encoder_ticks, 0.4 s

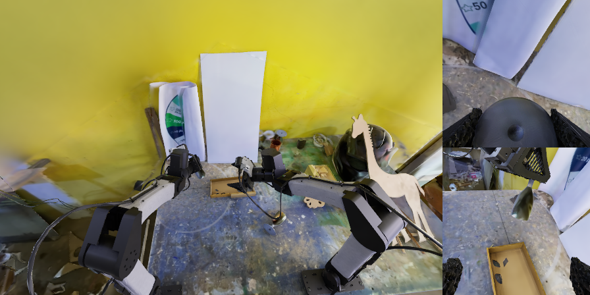R joints 28 99 58 12 -37 -29, 372 -3 175, 35 85 -39, 94 -30 18, 93. L joints -18 98 60 5 -5 -31, 471 168 163, 82 -19 -54, 5 -92 40, 60. Camera -59 71 810, 68 -5 -73, -9 -100 -2
2363,3178,2710,2188,1630,1713,93,1844,3161,2736,2105,1991,1698,60

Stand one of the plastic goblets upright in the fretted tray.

2381,3189,2651,2524,1706,1873,94,1886,3244,2913,1900,2193,1517,54
